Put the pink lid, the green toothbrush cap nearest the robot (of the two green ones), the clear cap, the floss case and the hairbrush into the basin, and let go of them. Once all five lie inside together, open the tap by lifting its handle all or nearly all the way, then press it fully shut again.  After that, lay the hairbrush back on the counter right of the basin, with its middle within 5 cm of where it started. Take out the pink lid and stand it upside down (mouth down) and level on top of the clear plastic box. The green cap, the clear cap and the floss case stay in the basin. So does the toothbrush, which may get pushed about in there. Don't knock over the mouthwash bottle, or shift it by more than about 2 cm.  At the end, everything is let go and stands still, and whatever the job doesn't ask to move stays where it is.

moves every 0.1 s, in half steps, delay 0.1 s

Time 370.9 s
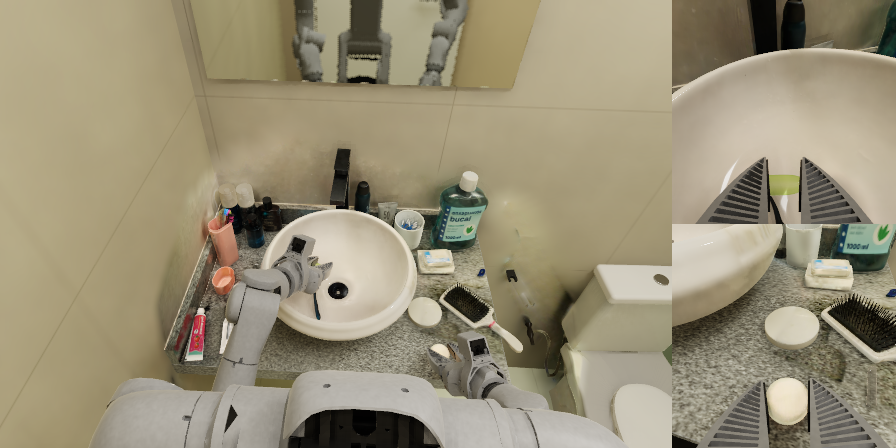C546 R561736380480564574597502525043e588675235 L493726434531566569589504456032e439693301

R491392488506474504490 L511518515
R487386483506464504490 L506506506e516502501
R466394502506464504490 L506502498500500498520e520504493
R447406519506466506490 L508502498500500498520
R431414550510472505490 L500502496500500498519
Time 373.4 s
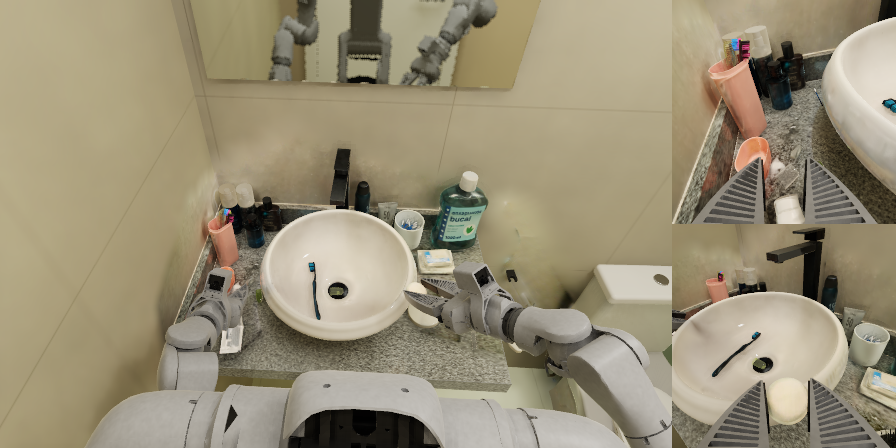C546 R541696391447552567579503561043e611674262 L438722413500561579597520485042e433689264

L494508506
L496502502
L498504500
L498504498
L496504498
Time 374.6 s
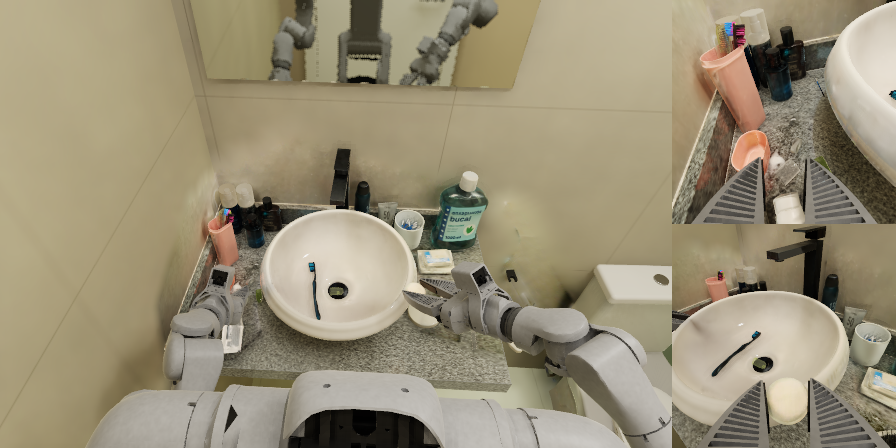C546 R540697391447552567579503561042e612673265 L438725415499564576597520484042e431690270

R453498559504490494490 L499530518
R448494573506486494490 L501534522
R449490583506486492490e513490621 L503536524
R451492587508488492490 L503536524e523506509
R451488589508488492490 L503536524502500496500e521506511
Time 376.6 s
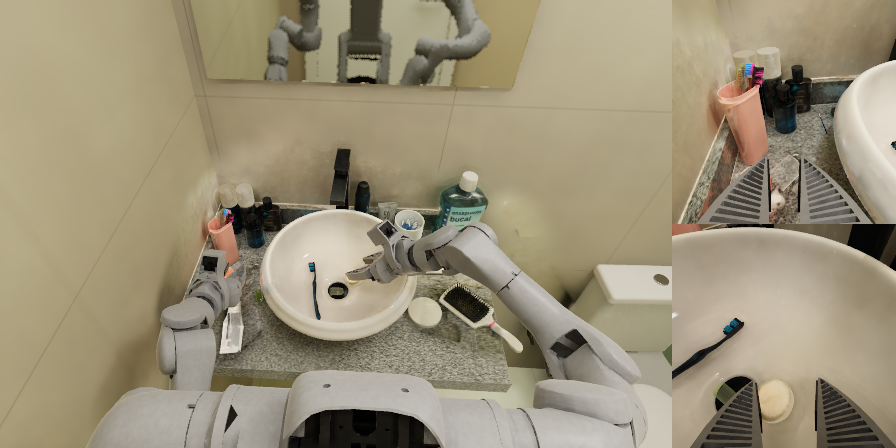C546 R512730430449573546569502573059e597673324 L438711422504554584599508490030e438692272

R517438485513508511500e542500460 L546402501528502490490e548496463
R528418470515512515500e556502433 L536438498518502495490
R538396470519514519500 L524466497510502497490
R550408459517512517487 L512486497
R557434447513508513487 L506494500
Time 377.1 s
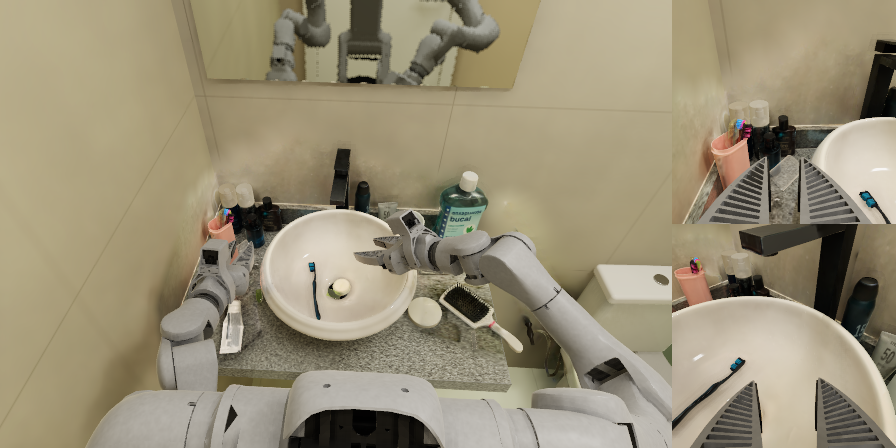C546 R518706428445558560575502566056e607672312 L446694422507540591599504490030e446692267

R579470444506504506493 L504496500
R593498439498498500500 L504496500e484498497
R599516436494494496500 L504496500e480498495
R599524438492494494500
R599538438490496495500
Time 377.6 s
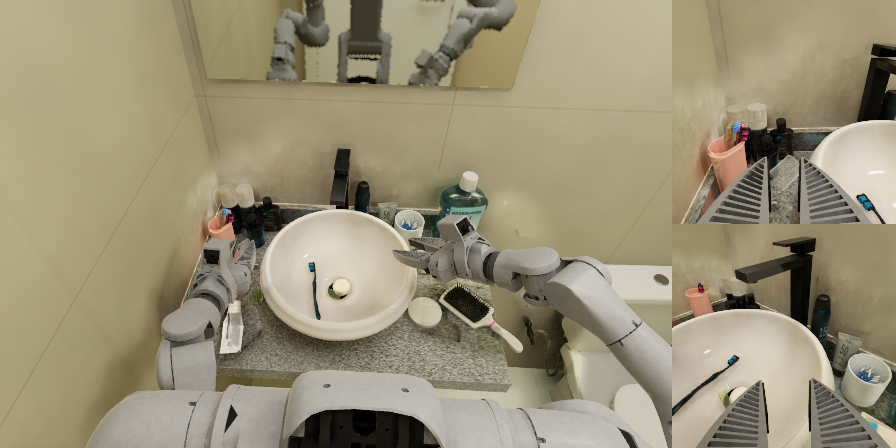C546 R542695416444553563575502566045e623662289 L446693423508539592599504490030e445692266

R599546442490496495500e512480423
R603558440490498495500e498498424
R605560442490500497500
R611568440490500495500
R619568441490500495500 Le486498497
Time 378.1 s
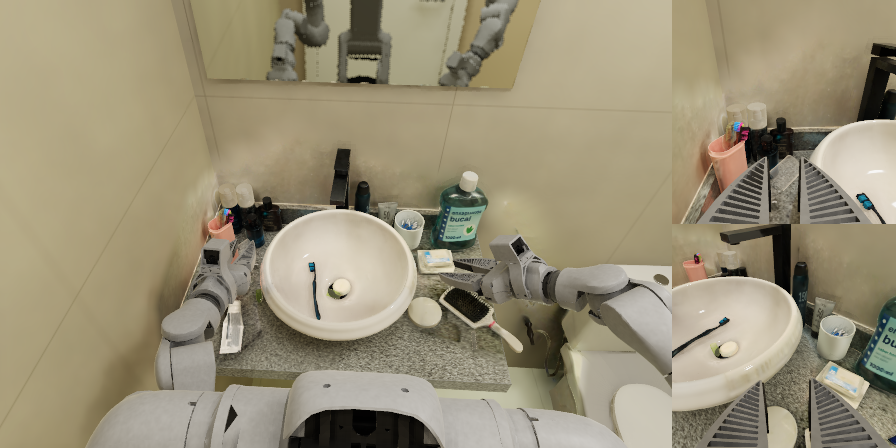C546 R569704404445558560574501567045e626657273 L447693422508539592599504490030e444691266

R617572443488502495500 Le486498497
R617574447488502493500
R610578454487500491500
R602584460485500489500
R574570470487500489500
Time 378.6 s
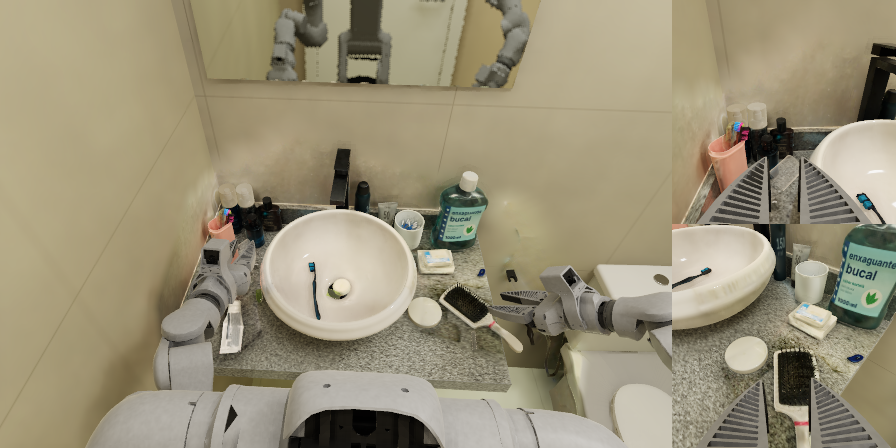C546 R594719394449566555575503566045e626655265 L446693422508539592599504490030e443691266

R555552479489500491500
R527530486494500494500
R512514493
R504504498
R502502500 Le490498497
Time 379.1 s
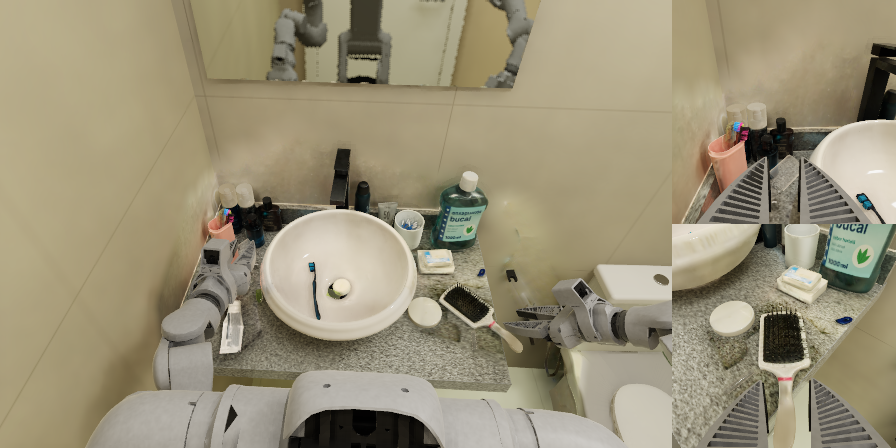C546 R603728391453572551575503566045e627653265 L447693422508539592599504490030e442691266

R502502500 Le490498497
R502504498
R502504498
hold
hold
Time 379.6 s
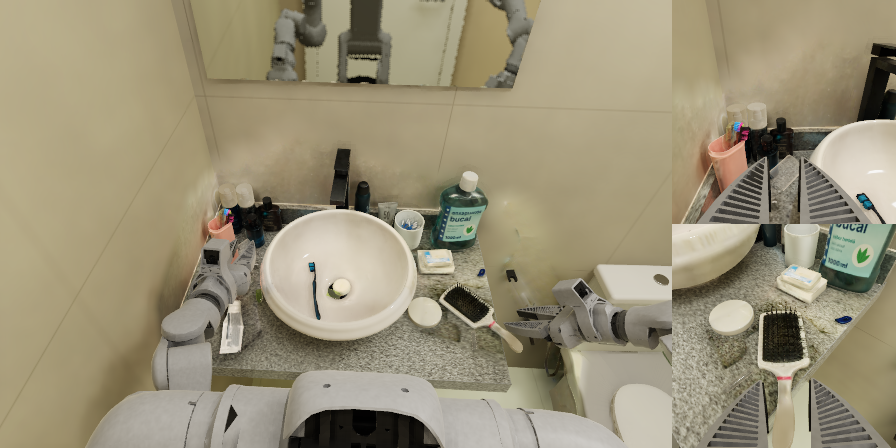C546 R604728391453572551575503566045e627653265 L446693422508539592599504490030e441691266

hold
hold
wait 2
R496508502 L516502499
R494514506 L534502496498502500490
R491526517 L572504494496506500490
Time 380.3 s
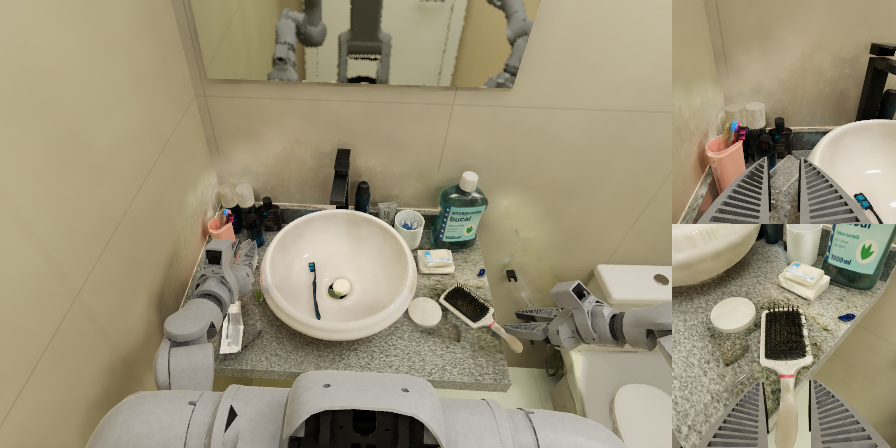C546 R603731390453573550575503566045e627654266 L450693422509539591599503489030e442691267

R487536525 L600506492494508502490
R486538529 L620506489494510502490
R486534533 L626504491492510502490
R488524531e487528519 L614518500492510502490
R491512527e487528513 L601530512490510503490
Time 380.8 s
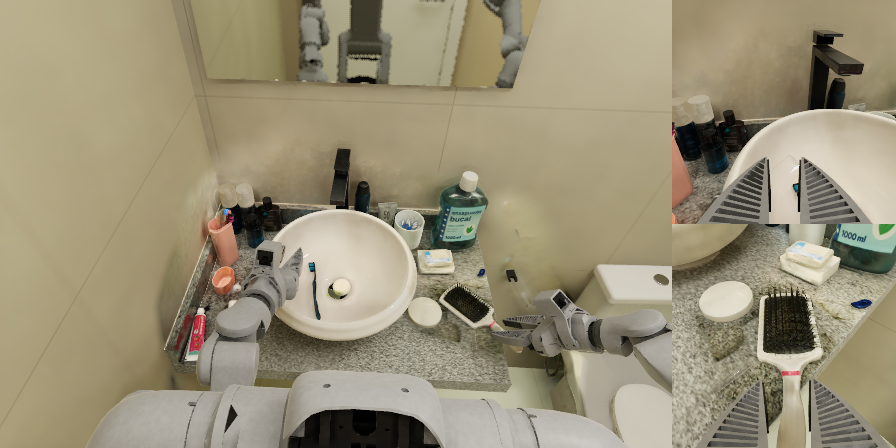C546 R599742394453573550575503566045e626657270 L480696420516546588598503480030e446693274

R497504518 L572564530486510505490
R500500508 L547584547486510505490
R502498504502502500464 L531602558486512505490
R502500502500502500464 L530606564484512503490
R504500500500500500481 L521586555488510503490
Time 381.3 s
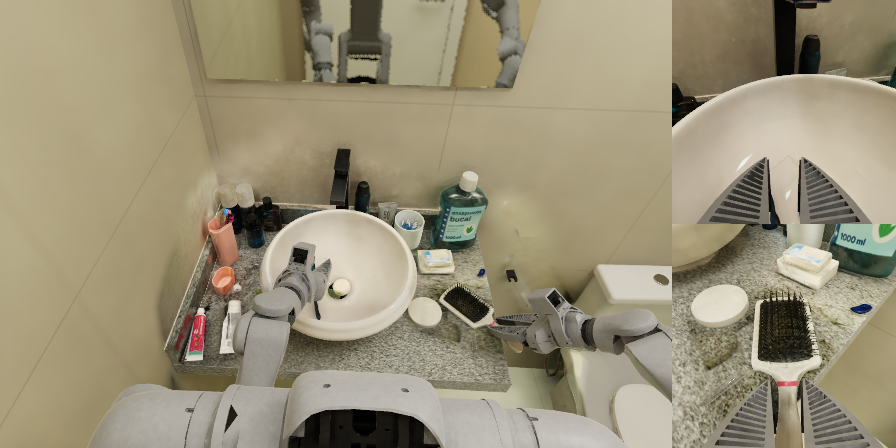C546 R598743396453572551575502566025e625660271 L492717428521557580596504472030e448694286

R504500500500500500488 L517562545492508502490
R502488500500500500488 L510534528496504502490
R500476500500500500488 L507512516
R494442502502502502490 L507498510500502500520
R486418501502502506490 L504498506500502500520
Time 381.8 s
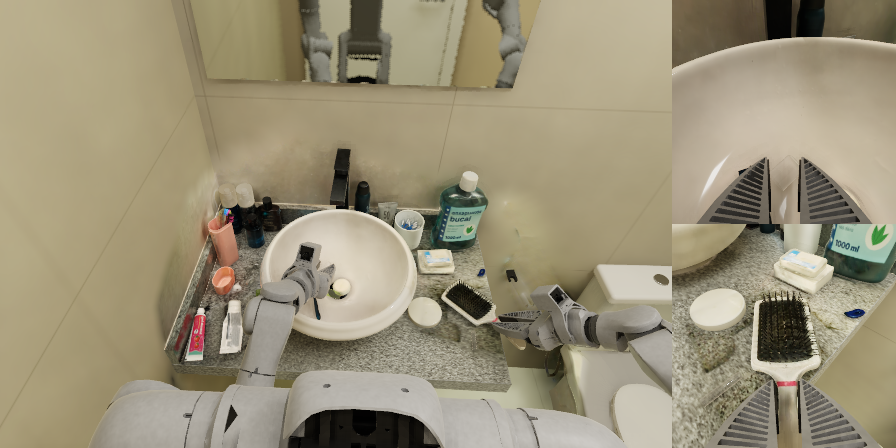C546 R599739397454572552576501566022e625659271 L494729435524562575595503468030e447694294

R474402501507502510490 L502494502502500500519e510500497
R466392504509504512490 L500492498e512502491
R442398507507504510490 L497464488508496498500
R422412510502504508490 L495436480514494495500
R403424517500502502490 L490404468520490495500
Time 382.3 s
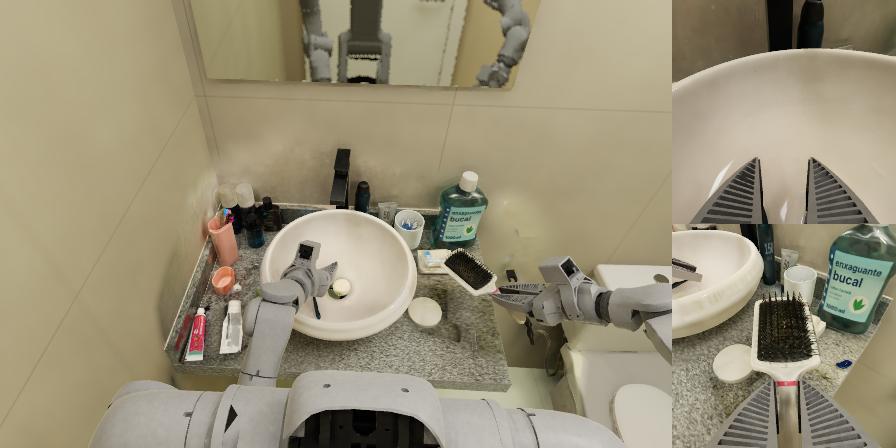C546 R589711400451565558578502563022e626656270 L493722434523557579595503470048e449694289

R393428526498502498490 L486384461524488495500
R391432526498500496490 L468392460524488493518
R399430530500500494490 L450410461522488493518
R417438529502500494490e503494588 L414444469518486497510
R435440528504500494490e501490582 L388468474514486497500
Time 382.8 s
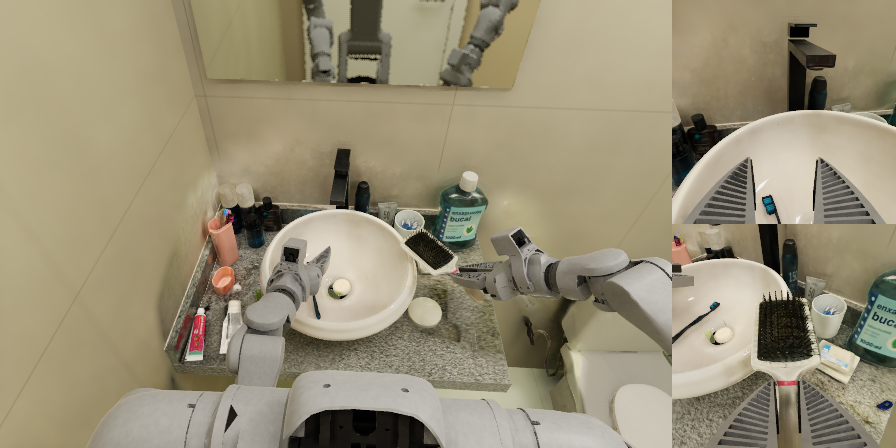C546 R564699405454568556579503561022e628654283 L482698425516540590598504481064e449693272

R459452522 L377484477512488497500
R481464517 L375488479512488497500e468476428
R492484506 L379504481510488499500e470474436
R494492502 L379516481506488500500
R496496500e506486502 L389542476502490500500
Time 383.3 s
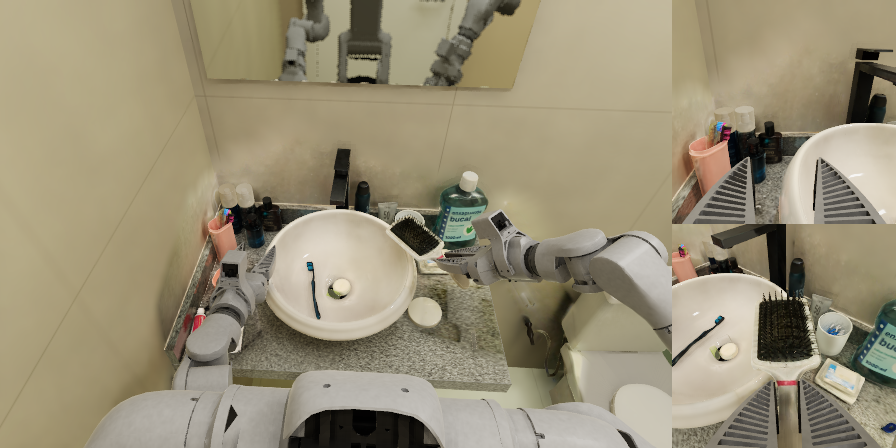C546 R558693408455568558579501561022e628653292 L451696420506532594600504492064e444688256

R496498498e506486502 L394556476500490500500
L413578481498488500500
L429588490498488498500e485490485
L456590500496490498500e482498499
L474586507496492500500
